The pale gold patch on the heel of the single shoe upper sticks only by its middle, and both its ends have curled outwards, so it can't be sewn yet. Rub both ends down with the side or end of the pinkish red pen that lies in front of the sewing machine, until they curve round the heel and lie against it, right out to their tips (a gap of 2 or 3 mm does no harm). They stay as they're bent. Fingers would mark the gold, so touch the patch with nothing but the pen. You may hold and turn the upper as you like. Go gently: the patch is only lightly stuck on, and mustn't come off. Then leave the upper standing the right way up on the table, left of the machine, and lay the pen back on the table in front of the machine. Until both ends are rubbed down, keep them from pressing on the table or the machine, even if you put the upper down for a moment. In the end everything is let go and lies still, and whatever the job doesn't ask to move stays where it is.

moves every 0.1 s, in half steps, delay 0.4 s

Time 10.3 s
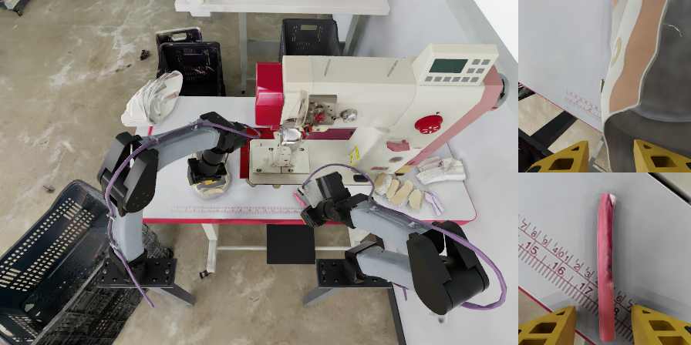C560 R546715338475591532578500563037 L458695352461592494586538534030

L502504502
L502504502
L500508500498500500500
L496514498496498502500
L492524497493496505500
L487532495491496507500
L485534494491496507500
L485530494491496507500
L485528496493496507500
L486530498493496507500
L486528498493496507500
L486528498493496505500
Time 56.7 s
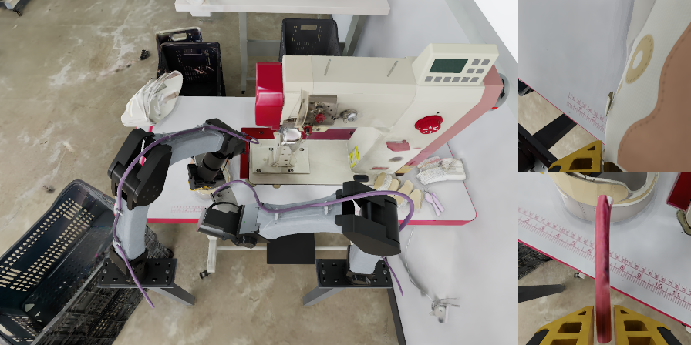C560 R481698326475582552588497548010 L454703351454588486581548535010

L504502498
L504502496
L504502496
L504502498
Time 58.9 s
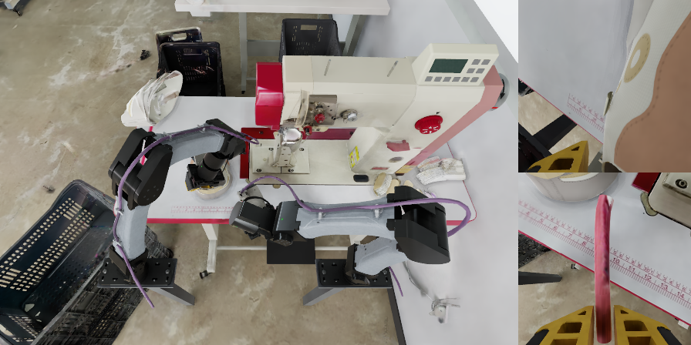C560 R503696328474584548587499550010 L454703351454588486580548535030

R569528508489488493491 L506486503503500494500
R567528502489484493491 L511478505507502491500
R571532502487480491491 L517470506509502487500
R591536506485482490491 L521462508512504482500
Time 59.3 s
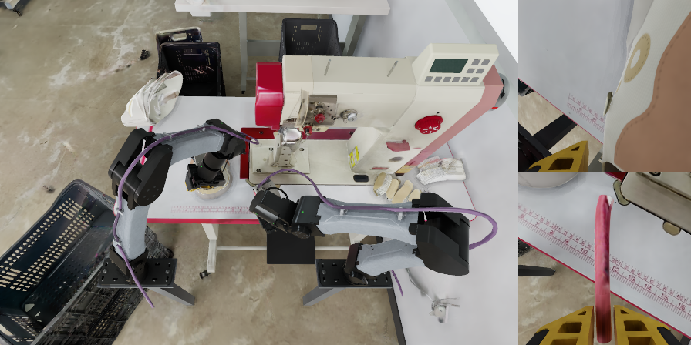C560 R514697331474585545586499551010 L454703351454588486580548535030

R568532498487484491491 L521460510512504482500
R565536490485480492491 L523452511516504478500
R571542488483478492491 L527448511517506476500
R586544494483480492490 L530444513519508476500
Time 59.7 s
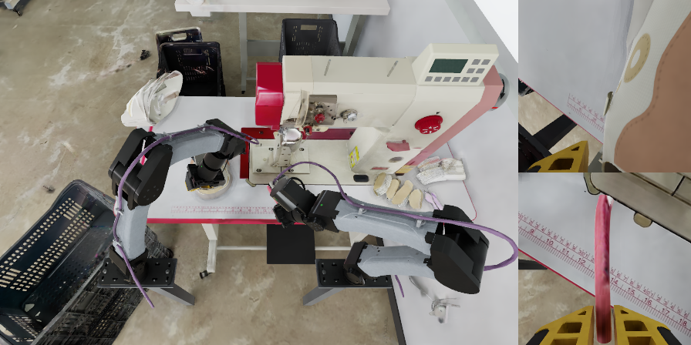C560 R525699336475587543585499553010 L454703351454588486581548535030

R575554489485480494491 L525436511522510477500
R554560482487478495491 L519436510524512479500
R538562478488480499491 L515438508522512481500
R518550486494484503491 L505442505522512485500
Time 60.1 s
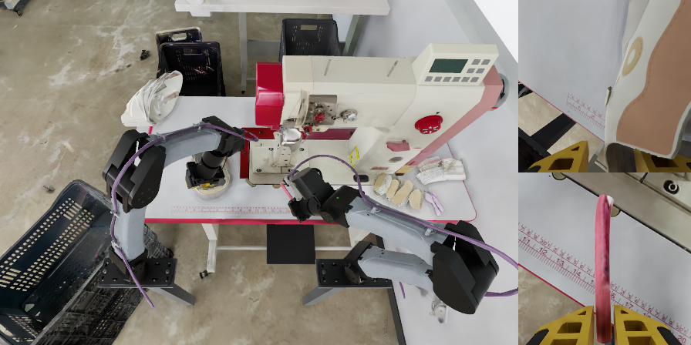C560 R534701339476588540584498555010 L455700352458590490583542536030

R505542491496486504491 L498448504521514490500
R499536492497488506491 L494454503521514492500
R501532492497492506491 L495456505521512493500
R501528492497494506491 L497460508519512494500
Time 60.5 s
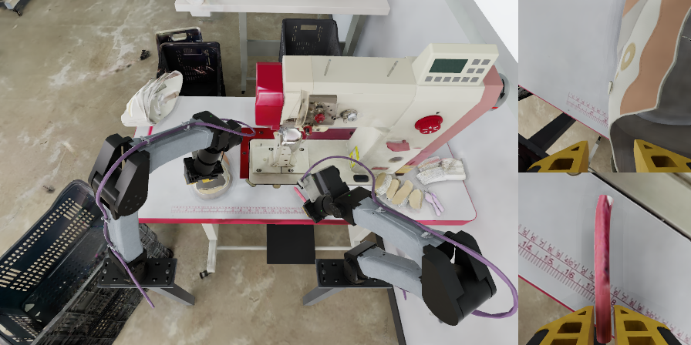C560 R545708339479592534581497558010 L456692353465594499587533537030

R499526488497494506491 L497464508519510494500
R496526486497496506491 L497466508517510494500
R498526486495496505491 L495464509519510494500
R498528484495498505491 L495464511519510494500
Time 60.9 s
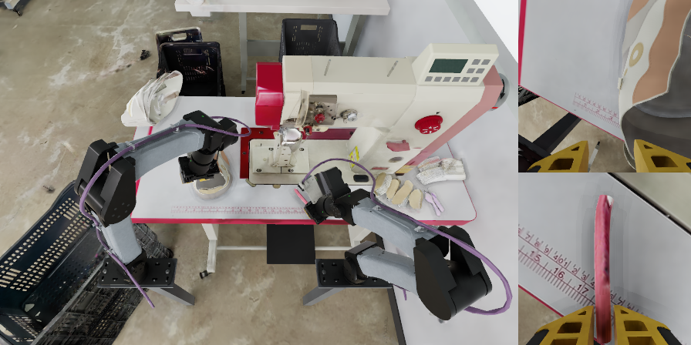C560 R546711340478591534579496561010 L454689352466594504588530535030

R498524484495498505491 L497468510517508494500
R498520484495498505491 L499472512515506494500
R500518484495498505491 L503476512515506494500
R500518484495498505491 L503476512513506494500
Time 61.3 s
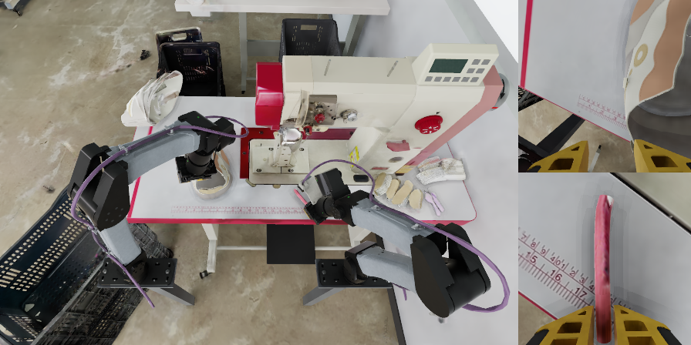C560 R546713340477591534579496562010 L452687351467594507589529534030

R500518484495498505491 L505476511513506494500
R500518482495498505491 L505474511515504492500
R500514484495498505491 L505476511513504494500
R499508492 L503486508510502497500
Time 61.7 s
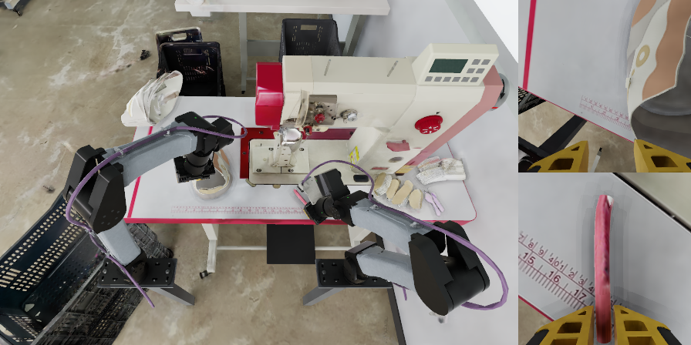C560 R546713340477591535579496562010 L452687351467594508590529533030

L503496506
L502502502
L502502500
L502504500
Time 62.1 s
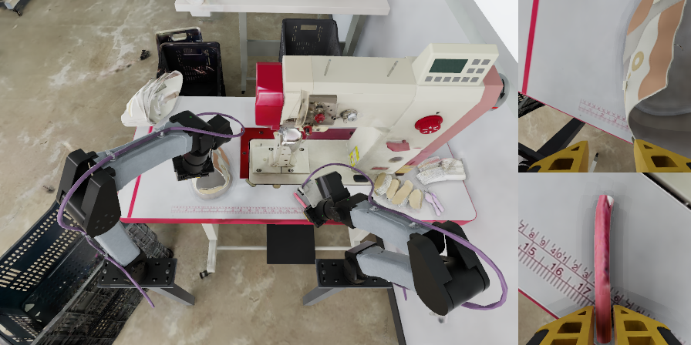C560 R546715338476591532578499562010 L452683352469594514591525534030

hold
hold
L502504498
hold
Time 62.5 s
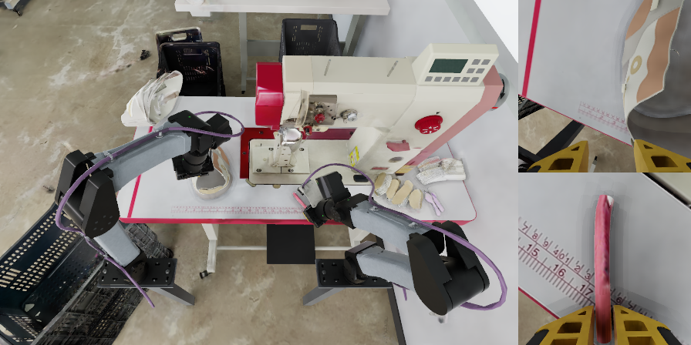C560 R545715338474591532578500563010 L452683353470594515591524534030

hold
hold
hold
R502500500500500498527
R502500500500500498527
R502500500500500498520
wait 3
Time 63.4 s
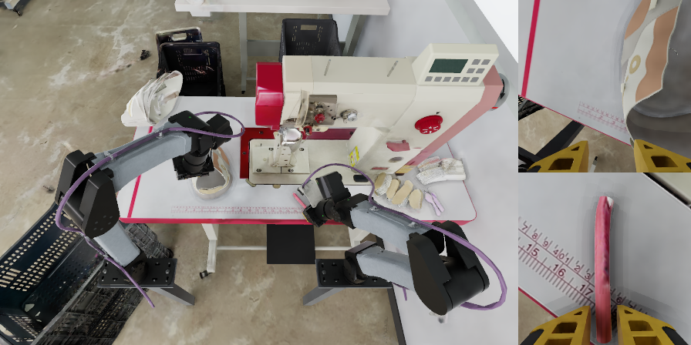C560 R545715338474591532578500563035 L452683353470594515591524533030

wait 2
R500486498
R500472498
R499436494
R497402494
R497394494
R500412482
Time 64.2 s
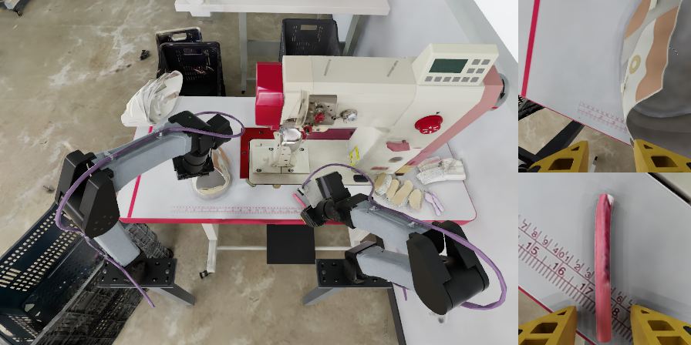C560 R546715337475592531578500563036 L452684353469594515591524533030

R507456473492502497500
R507480477489504495500
R505490487494504497500
R500486498
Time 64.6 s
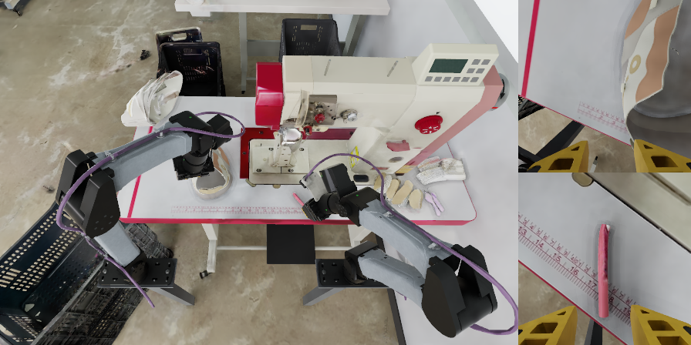C560 R545700339473589536577498563036 L452684353469594515591525533030

R496482504
R497480506
R497484506
R496490504
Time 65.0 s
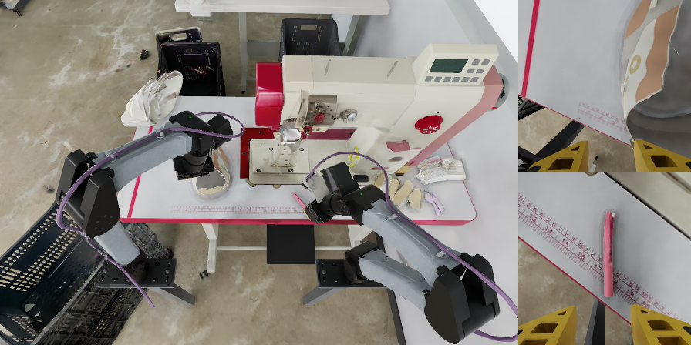C560 R546700335475592531577500563036 L452684353469594515591525533030

R498496500
hold
hold
hold
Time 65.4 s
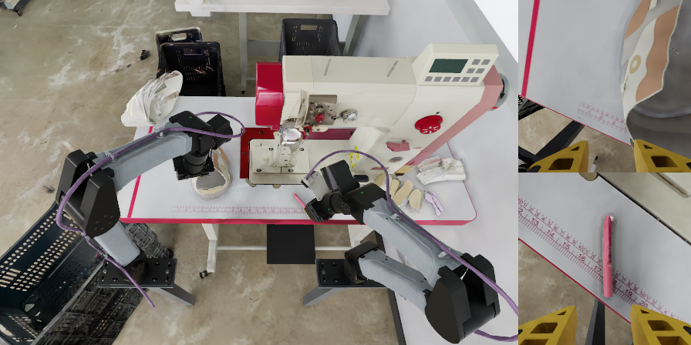C560 R546698336475592532578500562036 L452684353469594515591525533030

hold
hold
hold
hold
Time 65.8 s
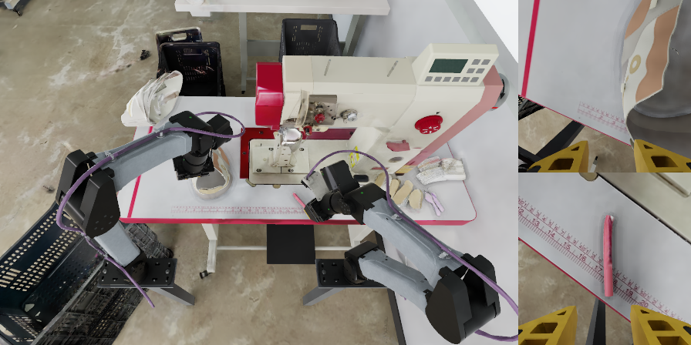C560 R546698336475592532578500562036 L452684353469594515591525533030

hold
hold
hold
hold
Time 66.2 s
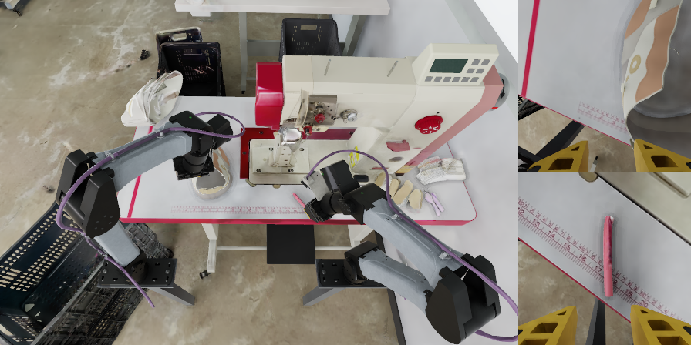C560 R546698336475591532578500562036 L452684353469594515591525533030

hold
hold
hold
hold
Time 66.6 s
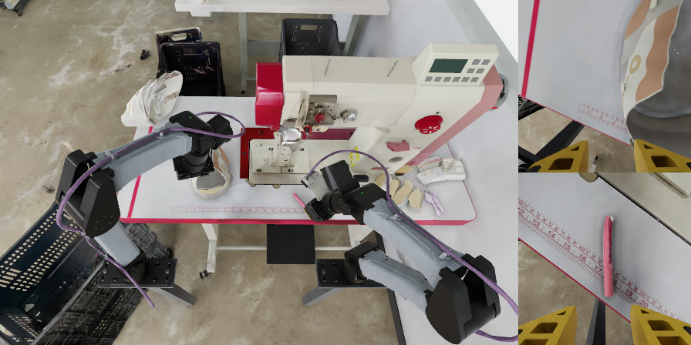C560 R546698336475591532578500562036 L452684353469594515591525533030

hold
hold
hold
hold
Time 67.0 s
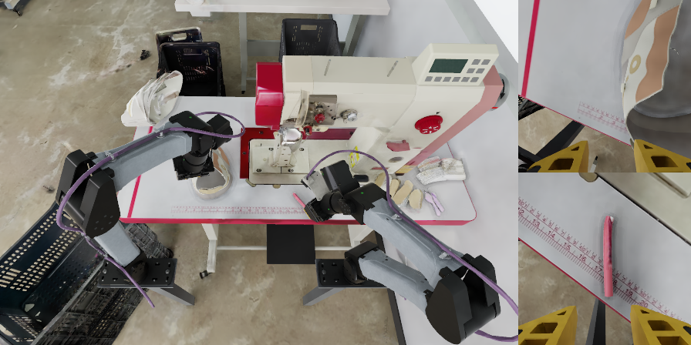C560 R546698336475591532578500562036 L452684353469594515591525533030

done
